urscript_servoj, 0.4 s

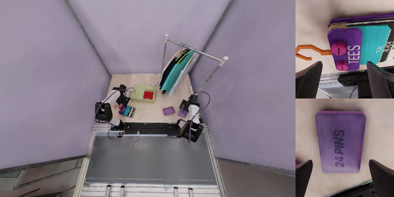R joints -25 59 36 -47 2 4, 169 -388 66, 30 -17 -94, -49 -87 0, 91. L joints -9 88 62 -64 -4 13, 223 291 87, 1 6 -100, -37 -93 -6, 71. Camera -164 -15 962, 47 3 -88, 1 -100 -3
servoj([-0.4372, 1.0288, 0.6302, -0.8159, 0.0340, 0.0650]) # right
rq_move(1) # right
servoj([-0.1518, 1.5314, 1.0756, -1.1148, -0.0622, 0.2234]) # left
rq_move(57) # left

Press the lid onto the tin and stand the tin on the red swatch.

servoj([-0.4362, 1.0279, 0.6261, -0.7807, 0.0313, 0.0687]) # right
rq_move(54) # left
